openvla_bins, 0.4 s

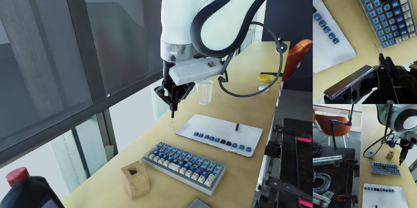R 55 9 608, 0 80 59, -89 28 -37, 8. Camera 450, -9 -91 -41

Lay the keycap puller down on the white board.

159 118 163 142 128 136 0
